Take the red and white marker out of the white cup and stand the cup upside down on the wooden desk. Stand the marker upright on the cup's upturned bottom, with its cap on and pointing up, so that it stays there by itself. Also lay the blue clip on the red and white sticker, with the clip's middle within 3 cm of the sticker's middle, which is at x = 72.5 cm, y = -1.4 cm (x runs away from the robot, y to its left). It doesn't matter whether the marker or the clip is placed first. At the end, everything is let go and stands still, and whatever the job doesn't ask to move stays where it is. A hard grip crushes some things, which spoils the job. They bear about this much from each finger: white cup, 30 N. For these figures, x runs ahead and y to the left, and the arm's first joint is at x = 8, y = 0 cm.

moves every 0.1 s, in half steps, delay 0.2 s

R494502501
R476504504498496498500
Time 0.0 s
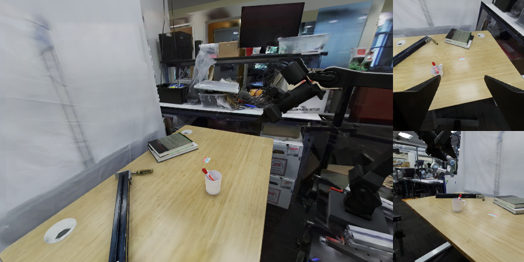C524 R563555402440566546559498580087

R450512506496492494500
R424520508495488490500
R404534506493486489500
R390546503493484487500
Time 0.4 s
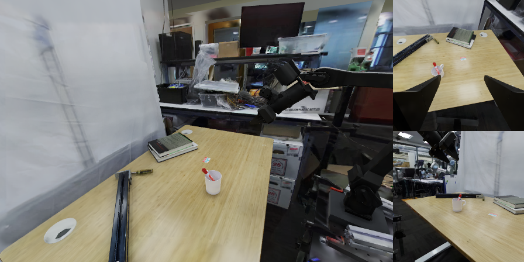C524 R554558403441569541556498583086

R379560498493484485500
R373576489492482483500
R372586477495482484500
R381596470495482484500
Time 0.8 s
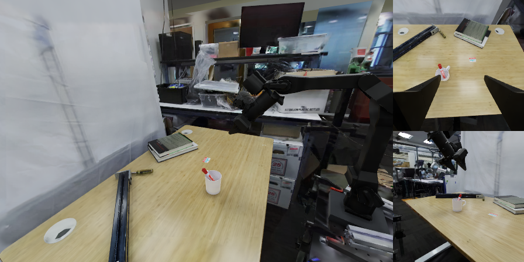C524 R531571403445578530545497589086

R392600463495484484500
R409594464497486486500
R427582464497488488500
R447564470497490492500
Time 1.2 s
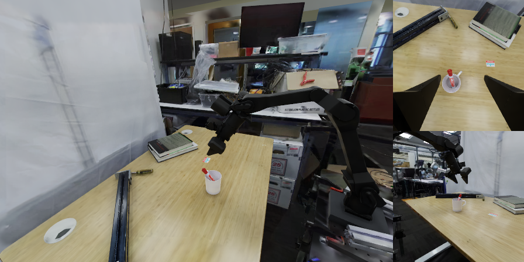C524 R510591395451585521534496594086

R468540481500494496500
R487514493
R496502498
hold
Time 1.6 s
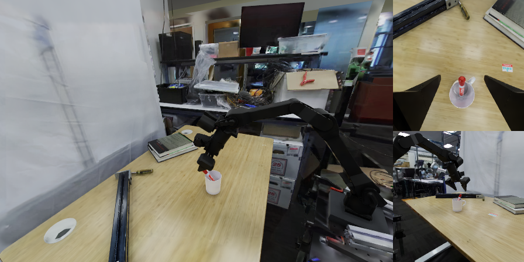C524 R503601391454587518529495596086

R498496500
hold
R498496500
hold
hold
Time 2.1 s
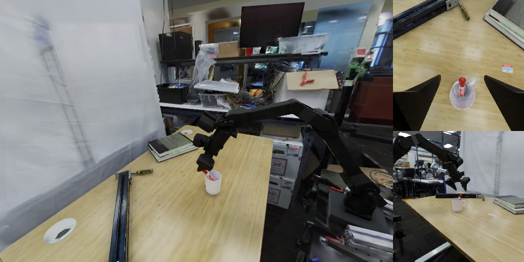C524 R502601391453587518529495596086

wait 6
R502508500500500498495
R506520501500500498495
R508524499500498498490
R506522499500498500490
R504520502500498500495
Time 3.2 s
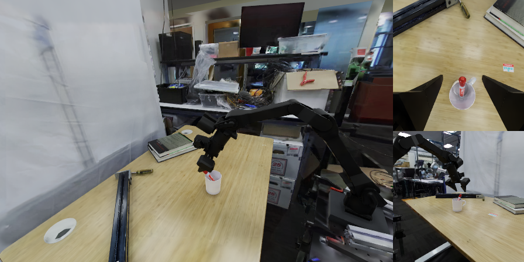C524 R503603391454587518529495596078

R504522502500500500490
R502522500500500500490
R504524500500500500490
R502520500500500500490
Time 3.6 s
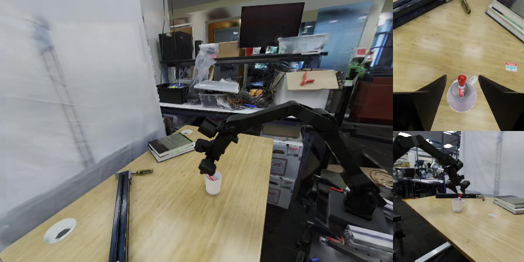C524 R504608391454587518528495596050

R502516500500500500490
R502508500500500500490
R500502498500500500490
R500500500500500500490
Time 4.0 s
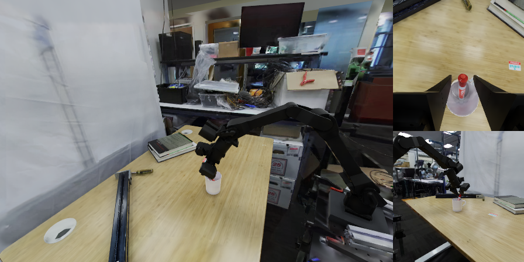C524 R505611391454587518528495596042

R500500500500500500490
R500498502500500502490
R500500500500500500490
R500498500500500500491
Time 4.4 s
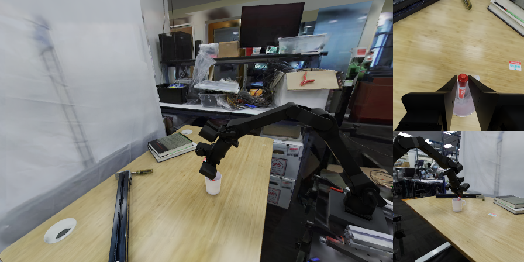C524 R505611391454587518528495596017

R498498500500500500490
R500502500500500500493
R500500500500500500495
R500500500500500500495
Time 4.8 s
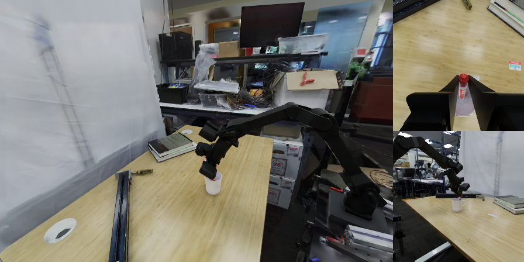C524 R505611391454587518528495596014

R504478500501500510505
R506456499504500520500
R508434497507500530500
R510422495509500535500
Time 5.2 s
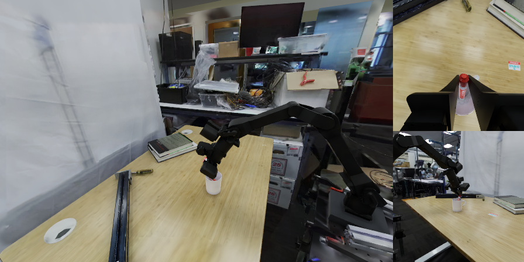C524 R505607391449584519528495596014

R514420495509500537500
R514420497509500535500
R512426497509500531500
R510434497509500529500
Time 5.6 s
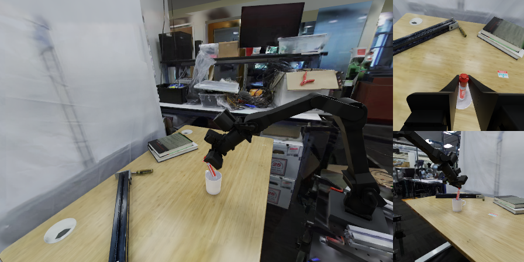C524 R507591391430567524529496596014

R506464499504500518500
R502488500501500506500
hold
hold
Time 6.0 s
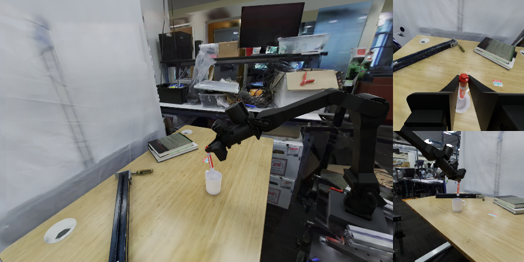C524 R508582391422557526530497595014

R499506514500504500500
R499516556502512504500
R503536606503520508500
R513552651505530512500
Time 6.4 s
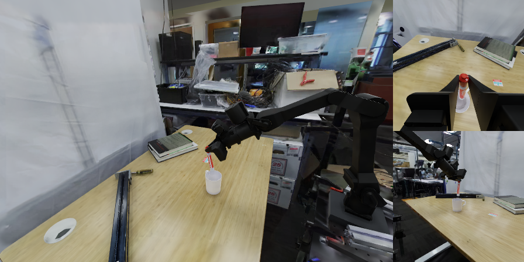C524 R508584394422556528532497595014

R529564676505536514500
R548570683507538515500
R567568677507538513500
R575562654507534511500
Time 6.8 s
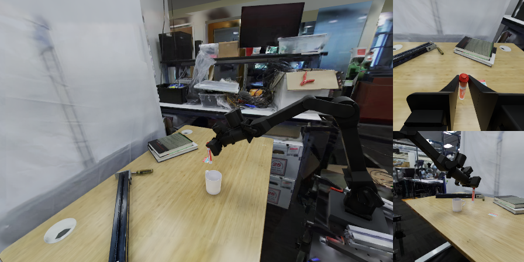C524 R513596427426547548554498584014

R568550619507526509500
R544532570504516506500
R518514527502506502500
R502504504
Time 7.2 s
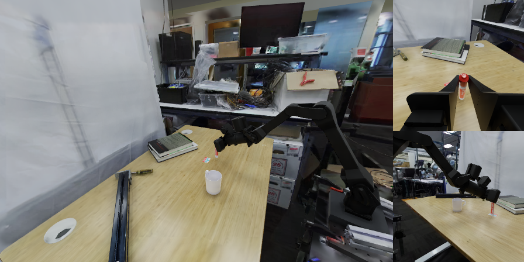C524 R527606452434540564569498572014

hold
hold
hold
hold
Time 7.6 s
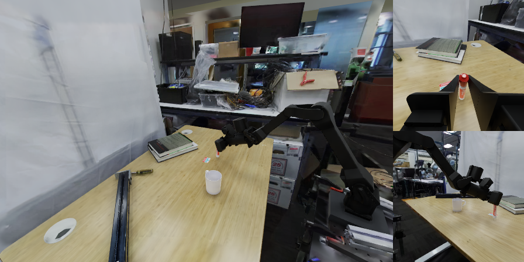C524 R527606453435540564569498572014

R500506500
R500508500
R500506498
R500506498
R500508500
R498508500
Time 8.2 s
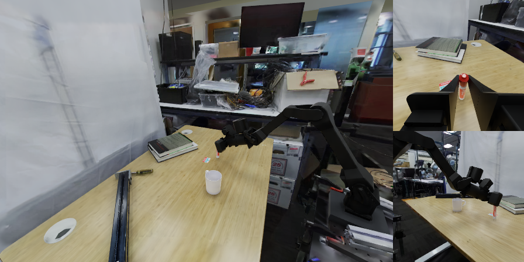C524 R527608453435540564569498572014

R500508500
R500508500
R500506498
R498506500
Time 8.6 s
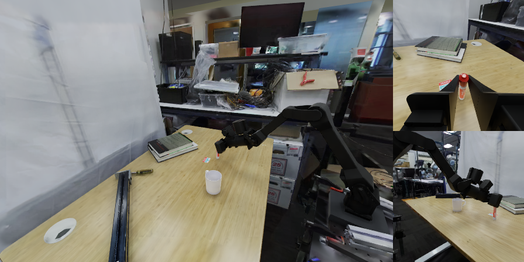C524 R527609453434540564569498572014

R500510498
R500510498
R500500500
R500500500500500500500
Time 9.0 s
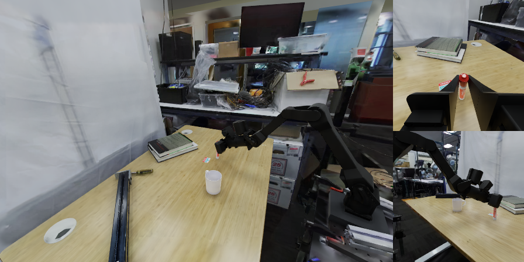C524 R527609453434539565569498572014

hold
hold
R500504500500500500526
R500502500500500500526
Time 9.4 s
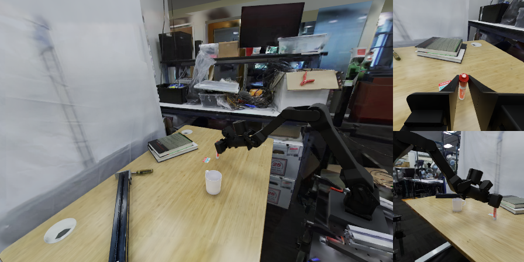C524 R527609453434539565569498572014

R502502500500500500517
R498498498
hold
hold
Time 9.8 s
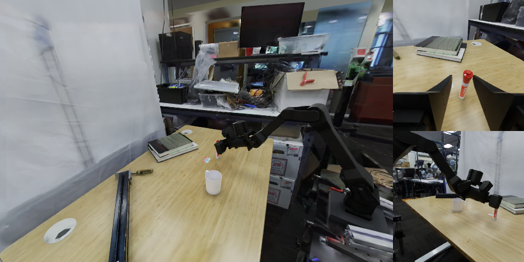C524 R527610453434539564569498572041

hold
R515482487500500498521
R528462472500500500521
R537452465500500500535
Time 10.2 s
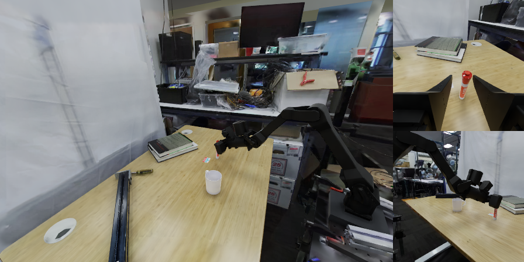C524 R528609452434539564569498572051

R539450465500500500521
R522468478500500500513
R507488493
hold
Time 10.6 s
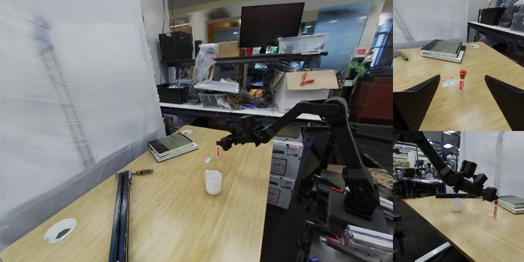C524 R534599446434539565569498572086

hold
R486508477500492500500
R451524416502470502500
R418540338503446506500
R411548279505428510500
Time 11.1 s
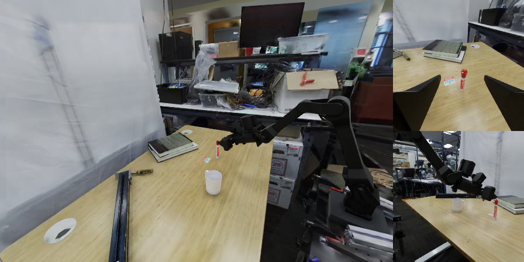C524 R530601440430538560564498577086

R433546261505426510500
R466532288505434510500
R488518361503456508500
R497506442502482504500
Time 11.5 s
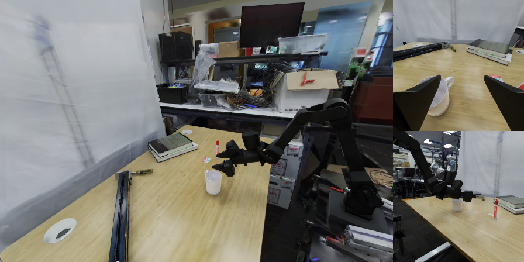C524 R517609395407532519520499598086

R499500488
hold
hold
hold
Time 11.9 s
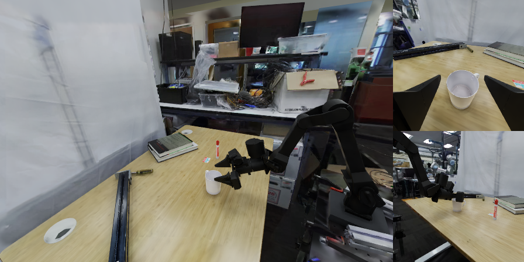C524 R517610388405530512513499599086

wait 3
R498508500
R496516500
R494524501
R494526503
R494526501
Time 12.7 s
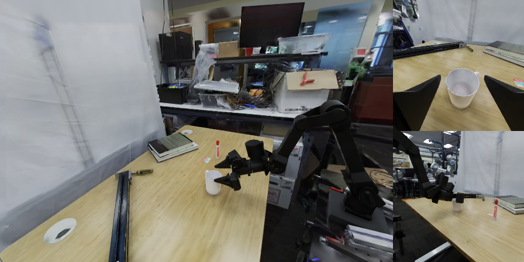C524 R516613388405530513513499599086

R494524501
R494524499
R494522501
R494524503
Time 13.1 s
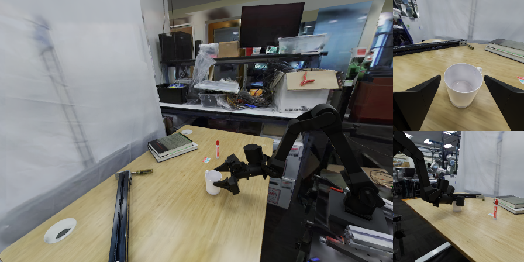C524 R515618388405530512512499599086

R494524501
R494524501
R494522501
R494518501
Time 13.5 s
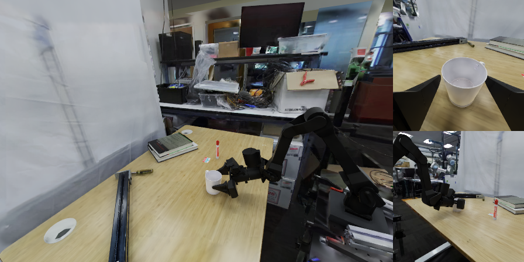C524 R514622389405530512512498599086

R496512500
R498506500500500500495
R498502500500500500495
R500500498500500500494
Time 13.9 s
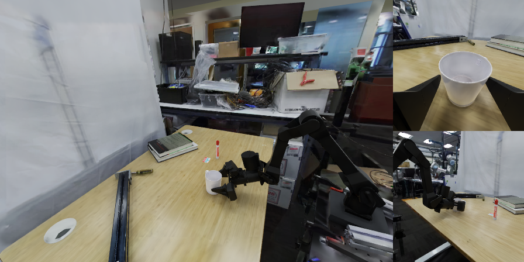C524 R514625389405530512512498599082

R500500500500500500494
R500502500500500500495
R500500500500500500494
R500500500500502500494
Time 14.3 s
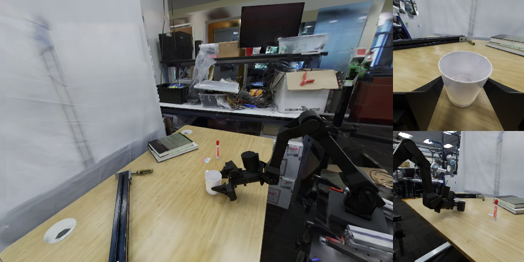C524 R514625389405530513513498599072

R500502500500500500494
R500502498500500500495
R500500500500500500495
R504480500500500500507
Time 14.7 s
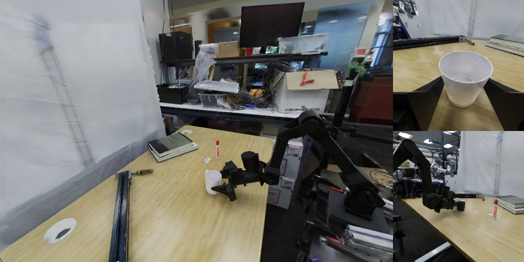C524 R514625389405530513513498599068

R508462499
R510442495
R512434495
R512436495500502500500
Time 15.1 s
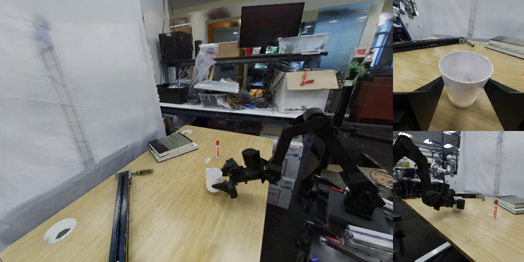C524 R515619388405530513513498599068

R510444495
R506468499
R502490500
hold
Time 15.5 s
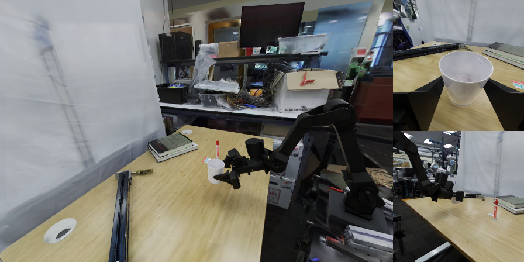C524 R516608388406530514514498599068

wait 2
R502500502
R503504512498504496500
R506508524497508492500
R507512538495512488500
R514518549493516485500
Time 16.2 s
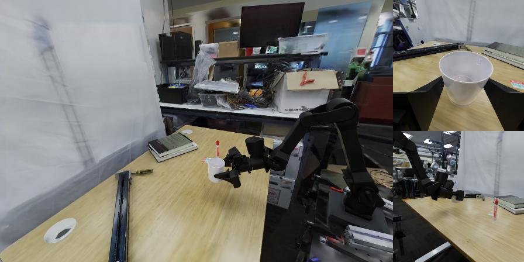C524 R517609390407533515516499599068

R519520559490518483500
R526522564488520481500
R534522569488522477500
R542522573488524475500
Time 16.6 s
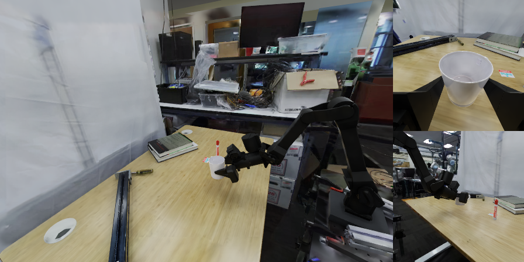C524 R521612401414544524528502596068

R550520572486526475500
R558518569484526473500
R566516569484528473500
R572514562484528473500
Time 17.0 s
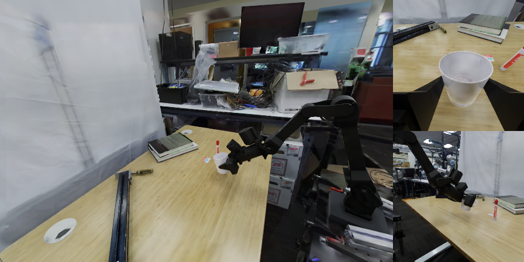C524 R530616415428561533544505589068

R577508558484528473500
R580504549482526473500
R582502541482526473500
R581496533484524477500
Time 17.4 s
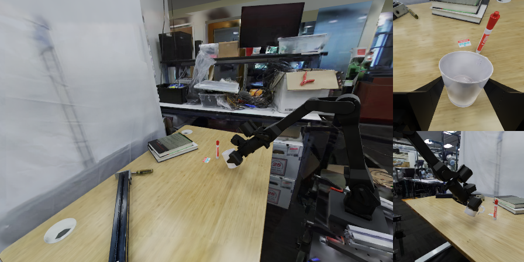C524 R545618426448577536561504579068

R579496527484522477500
R572492520486520479500
R565492514487518483500
R559494509489516485500
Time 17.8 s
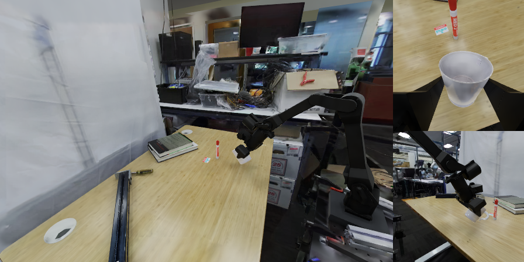C524 R561617432466588534573502568068

R547492506491512489500
R534494503493508491500
R520496502496504494500
R508498501
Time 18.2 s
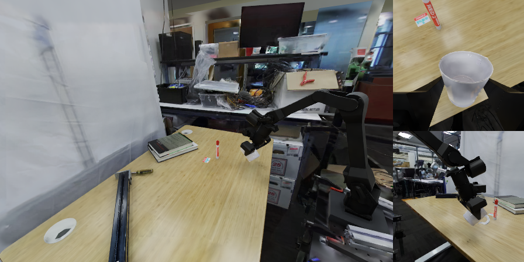C524 R570615433477592531579499562068

hold
hold
hold
hold
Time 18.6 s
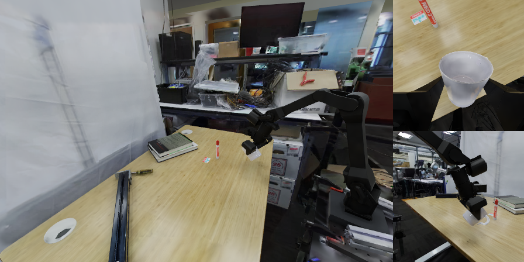C524 R571615433478593530579499561068

R502504500496502496500
R502510498489502493500
R502512500487500491500
R502510500489500491500
R500510498489500491500
R502510498487500491500
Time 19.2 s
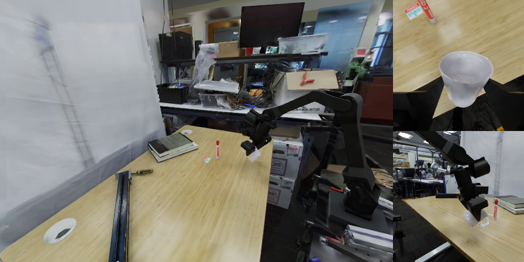C524 R571616433483596523580499561068

R502512498487500491500
R500510500489500491500
R500508500491500493500
R502508498491502493500
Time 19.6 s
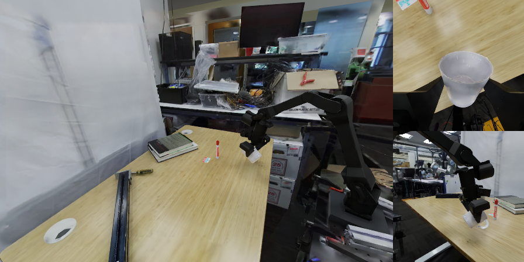C524 R571618433489598516580499561068

R502508498489502491500
R502510498487500489500
R502510500487500489500
R500506500491500493500
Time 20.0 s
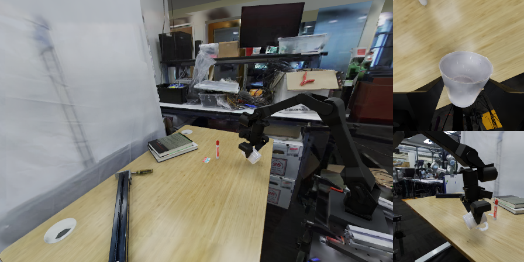C524 R572620433495600508580499560068

R500508500491500493500
R502508498489500493500
R502510498487500491500
R502510498487500489500
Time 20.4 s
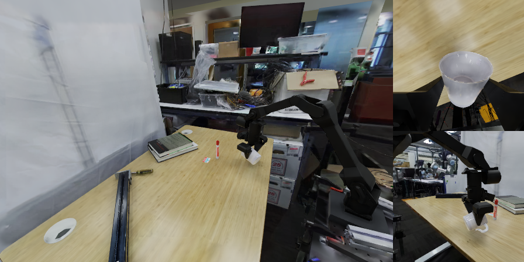C524 R571621433500600502580498560068

R500508498491500493500
R502506498491500493500
R502510500489500491500
R502510500487500489500
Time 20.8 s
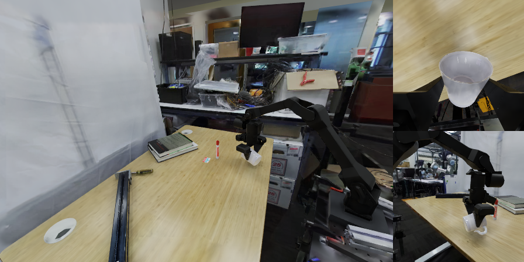C524 R571623433505600496580498560068

R502510498487502489500
R502506498491502493500
R502506498491500493500
R502510500491500491500
